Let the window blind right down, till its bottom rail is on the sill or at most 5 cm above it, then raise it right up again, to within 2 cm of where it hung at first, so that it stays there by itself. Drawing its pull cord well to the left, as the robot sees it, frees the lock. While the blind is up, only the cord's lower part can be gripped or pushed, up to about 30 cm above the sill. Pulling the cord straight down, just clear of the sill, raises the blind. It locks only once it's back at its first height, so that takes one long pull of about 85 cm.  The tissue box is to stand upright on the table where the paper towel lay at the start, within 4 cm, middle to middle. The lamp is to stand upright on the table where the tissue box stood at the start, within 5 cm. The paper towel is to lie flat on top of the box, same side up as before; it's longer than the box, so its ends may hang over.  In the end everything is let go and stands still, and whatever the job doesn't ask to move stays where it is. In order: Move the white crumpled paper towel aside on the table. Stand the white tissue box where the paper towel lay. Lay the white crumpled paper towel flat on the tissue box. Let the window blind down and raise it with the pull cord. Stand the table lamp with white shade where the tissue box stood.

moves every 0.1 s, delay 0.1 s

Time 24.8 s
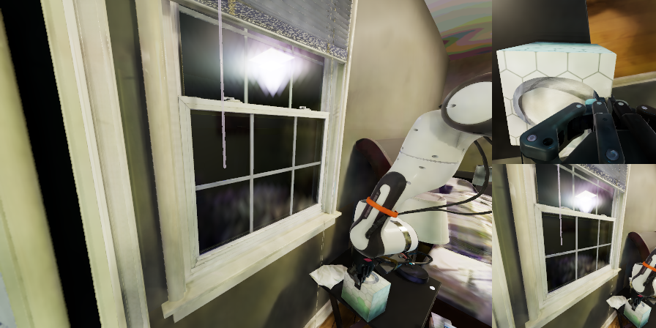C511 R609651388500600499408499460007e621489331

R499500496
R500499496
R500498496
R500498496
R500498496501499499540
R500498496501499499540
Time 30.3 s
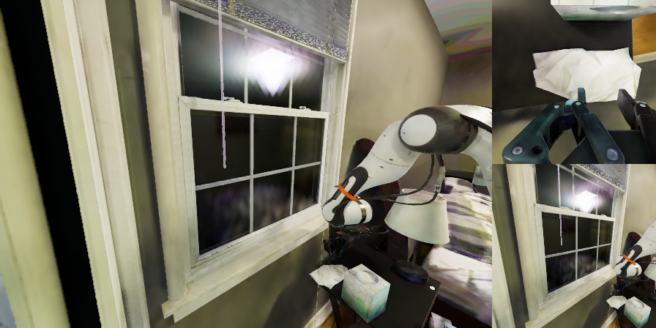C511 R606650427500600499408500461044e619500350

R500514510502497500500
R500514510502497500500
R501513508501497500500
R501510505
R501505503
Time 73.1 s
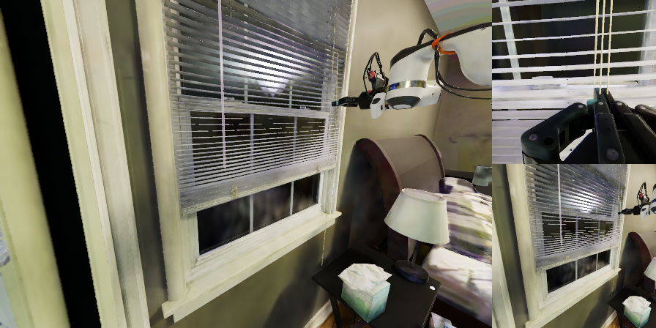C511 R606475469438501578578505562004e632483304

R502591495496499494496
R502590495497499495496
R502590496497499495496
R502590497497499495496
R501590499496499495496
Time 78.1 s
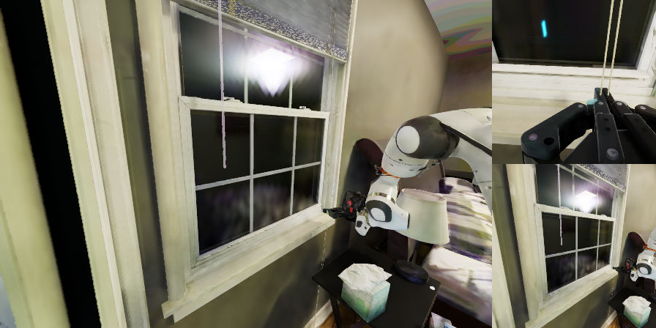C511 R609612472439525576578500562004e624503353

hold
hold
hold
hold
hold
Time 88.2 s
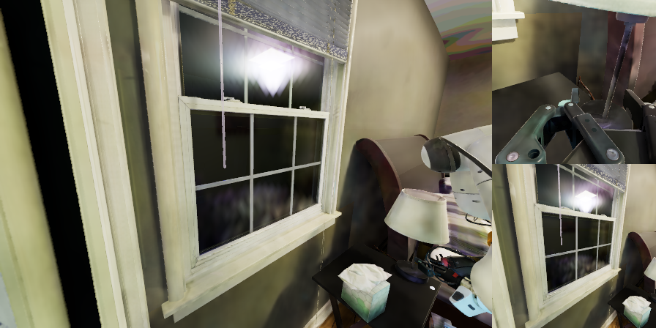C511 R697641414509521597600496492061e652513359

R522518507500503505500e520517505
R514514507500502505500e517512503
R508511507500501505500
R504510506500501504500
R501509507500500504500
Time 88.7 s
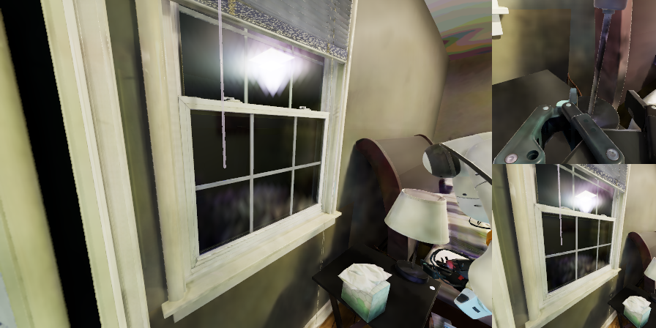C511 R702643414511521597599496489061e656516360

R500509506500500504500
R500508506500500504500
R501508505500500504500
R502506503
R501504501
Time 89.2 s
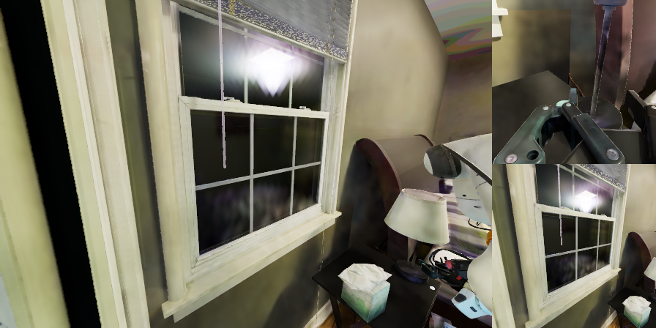C511 R702645415511520597599499489061e657517361

R500502500
hold
hold
R498499500
R498498500
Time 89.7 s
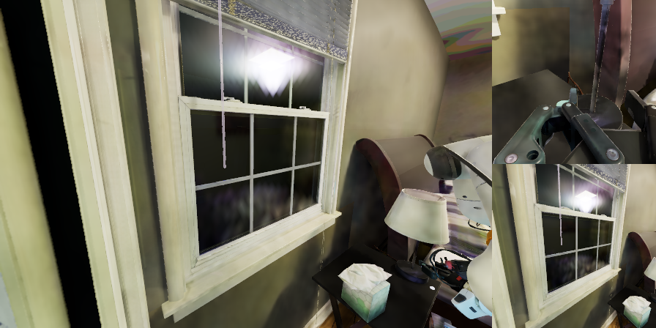C511 R702646416511521597599500489061e658518361

R498498500
R499498500
R499498500
R499498500
R499498500
R502502513500501500494
R505507526500504500494
R507510535500505500491
R508512537500505500500
R507512526500504500500e506509504
R508514521500503500500e511512503
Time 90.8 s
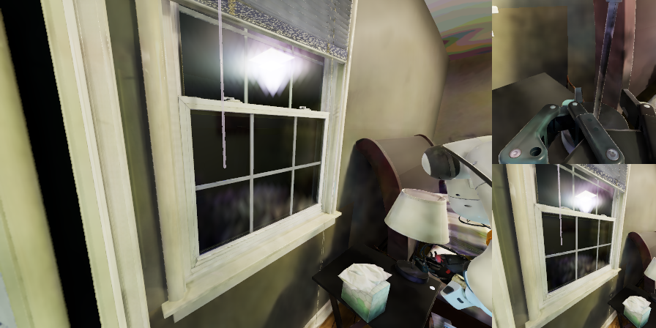C511 R703647426513521597599500487050e657519362

R509516516500503500500
R511516514501504499500
R509514509500503498500
R507514509500503498493e513512502
R506514508500503498493e514511500
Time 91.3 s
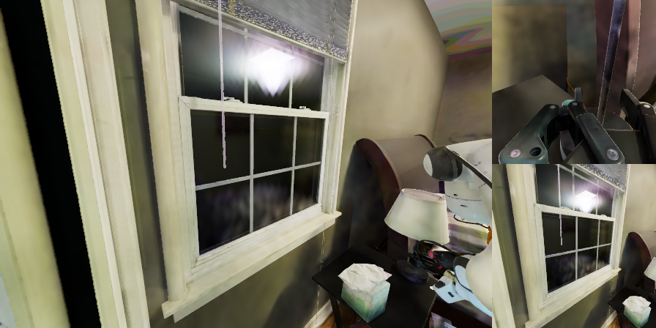C511 R704649431513522597599502487049e659520362

R507512508501503498495
R507512507501503498500
R506513507500502498500
R505514508500502497500e512511501
R504512506500502497500e511510501
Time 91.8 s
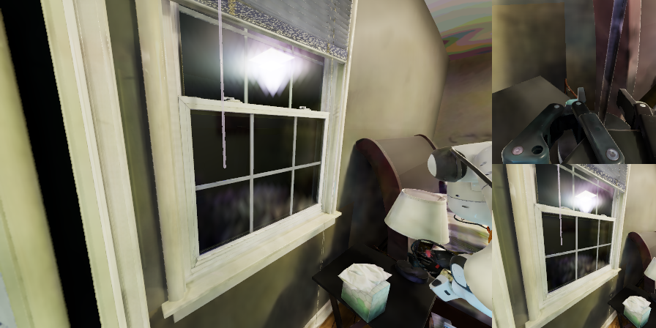C511 R705651434514521597599502486044e662522361

R504511503500502498500
R504510500
R503510499
R501509499500501498460
R501509499500501498460
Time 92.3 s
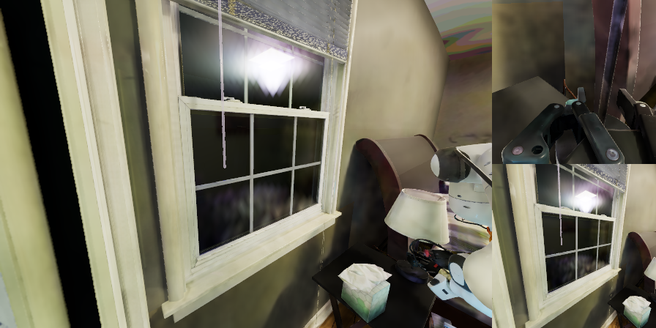C511 R706651435514521597599502485042e664522361

R501508499500501498460
R502506499500501498468
R502502500501501499478
R500500501501501500487
R499500501501501500489
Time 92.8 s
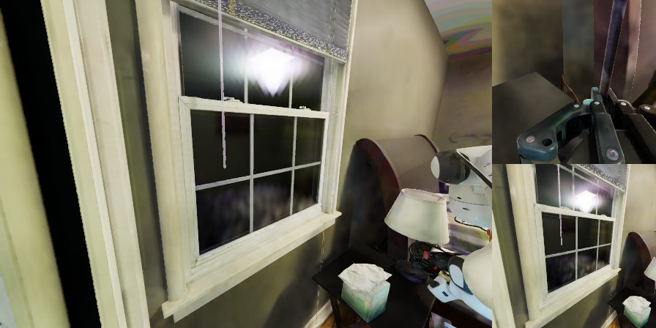C511 R706654435515522596599500484011e665524361

R499500501501500500489
R499500500500500500489
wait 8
R498489500
R497478500
R483474504500497500490
R469470507500495500490
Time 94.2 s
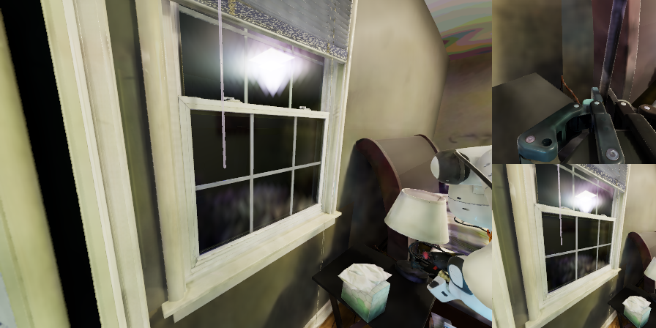C511 R706654435516521596599500484011e664524361

R470470507500495500490e491472484
R463471508501493500490e492473484
R461471508502492499490
R467472506502493499490
R464472506502490499490
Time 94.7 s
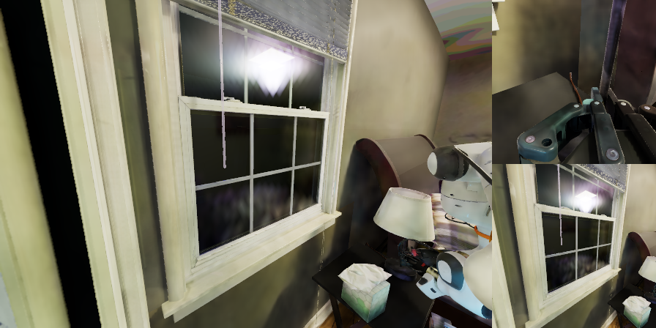C511 R693653439509523597600500491011e661522362

R460471508502488500490
R464471507502488500490
R460472508502485500490
R457471509502483499490
R463472508502484499490
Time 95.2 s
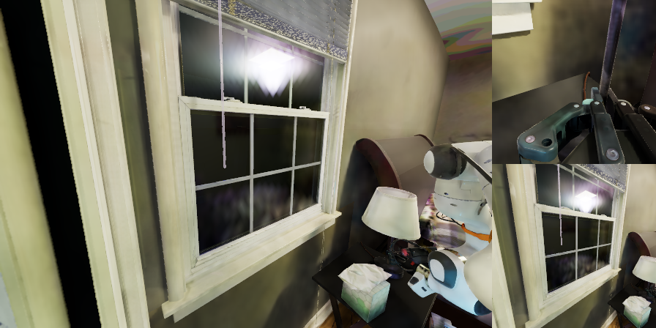C511 R679653442496523597600501504011e659521362

R461471510503481500490e496483489
R459472512503478500490e496485491
R470473510503482500490
R470476509502482500490
R469480507501482501490
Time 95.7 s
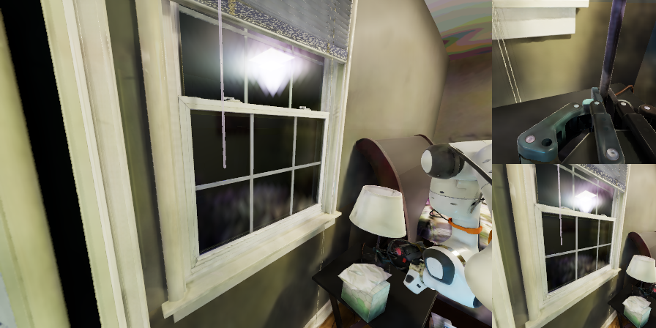C511 R666652445476522595597499525011e657521363

R467482507501482502490
R475483507501486502490
R483488507500490503490
R489493505500492503490
R493494504500493503490
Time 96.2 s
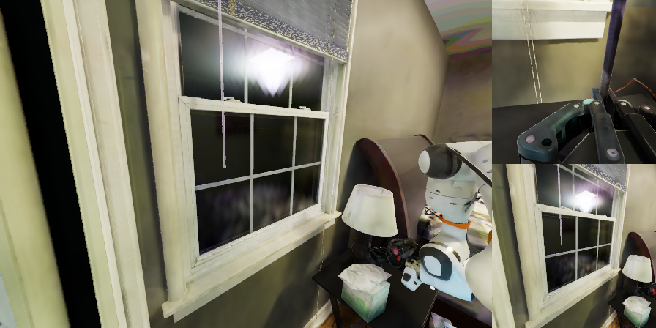C511 R657652446463522590592498539011e656521364

R496494504500495503490
R498493504501496503490
R499494504501496503490
R498494503501496503490
R498497502501497503490
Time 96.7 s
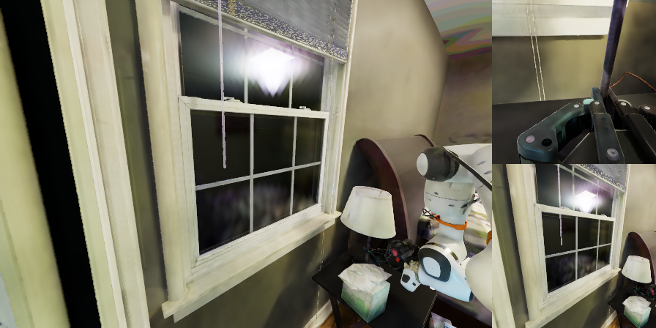C511 R656653447461522589591498541011e657523365

R498500501500497502490
R498501500500497502490
R498501500500497502490
R498501500500497502490
R498501500500497502490
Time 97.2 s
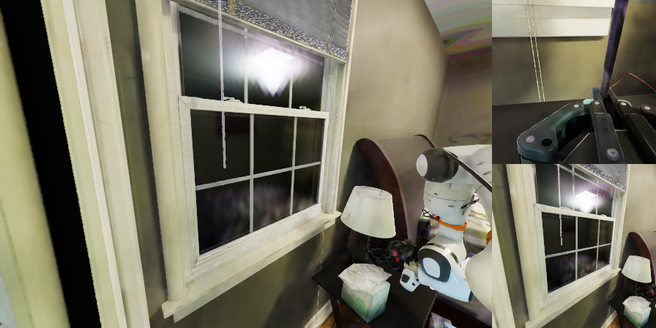C511 R656654447460521589591498541011e657524365

R498501500499497502490
R498501499499497502540
R498501499499497502540
R498501499499497502540
R501500499499498501532
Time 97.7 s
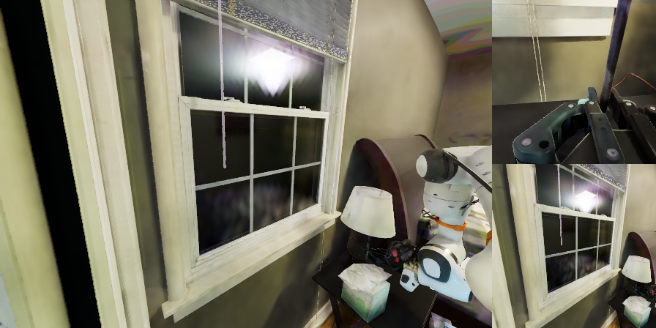C511 R655654447459521589590499543025e657525366

R502498499500499501523
R504497499500500501514
R504497499500501500505
R503497499
R501497499
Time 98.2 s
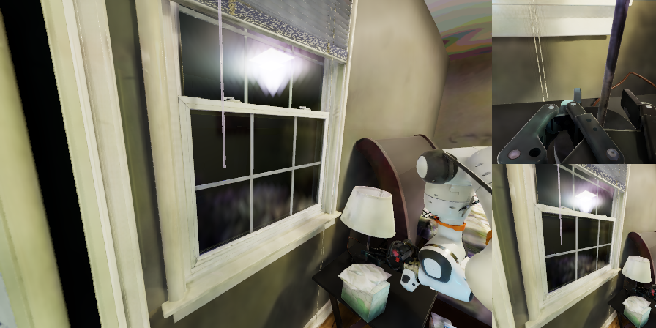C511 R655654448457521588590500544052e658526366

R500498499
R500498499
R500498499
R500498499
R500498499
R500498499
R500498499
R500498499
R500498499
R500498499
R500498499
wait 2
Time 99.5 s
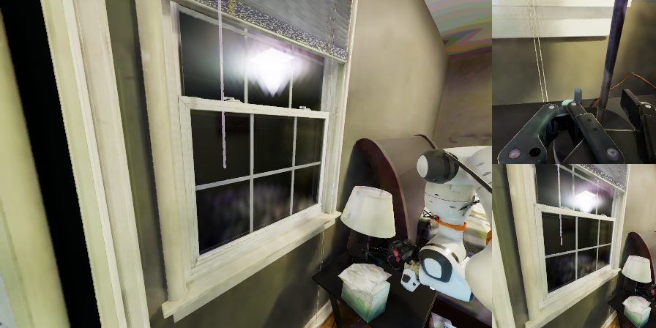C511 R655654447457521588590500544052e658525366

hold
hold
hold
R506498487500500500506
R512495474500500500506
R517492464500500500505
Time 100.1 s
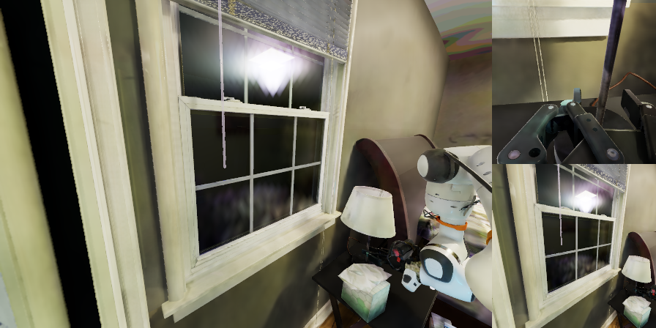C511 R657654445458521588590500543058e658524365

R519489457500499500506
R519486455501498500506
R518486458501498500505
R512488469
R509490474501498500506
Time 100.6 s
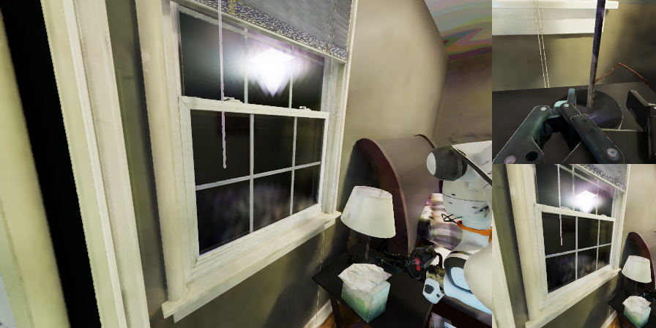C511 R665651430459522589591500542064e661521361

R505491478501498500506
R504493479
R505493481
R505494484
R504494486
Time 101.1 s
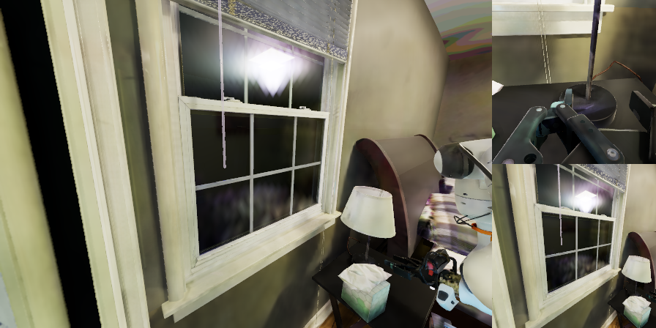C511 R667649424459521589591500542070e663519358

R504495488
R503495488
R503495488
R503496489
R502496492
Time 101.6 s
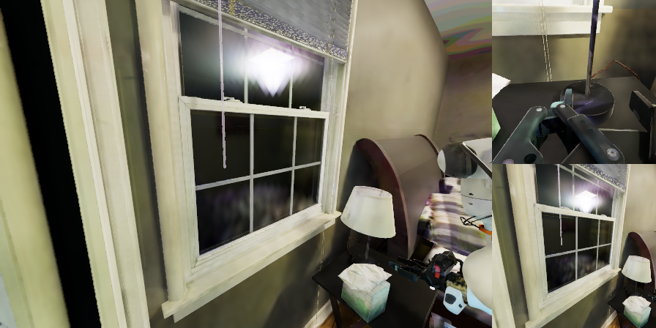C511 R668648420459521589591500542070e664518357

R501497494
R500497496
R500497497
R500498497
R500498497
R501498498
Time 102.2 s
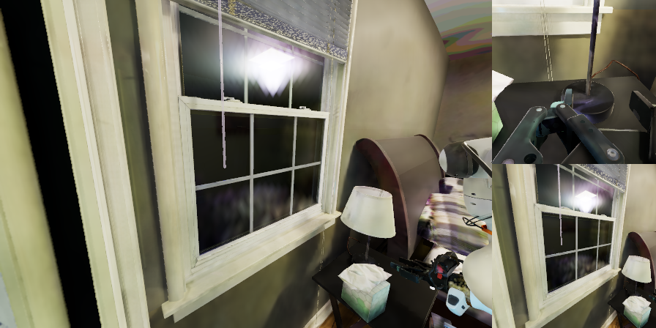C511 R669647419459521589591500542070e665517356

hold
hold
hold
R499501502
R499501502
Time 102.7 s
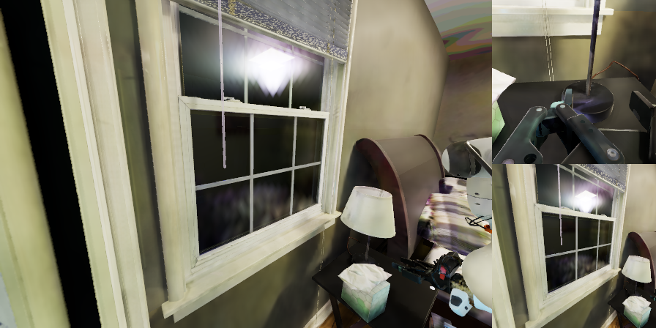C511 R669647418458521588590500543070e666517356

R499501502
R499501502
R500502502
R500502501
R501502500
R501502500
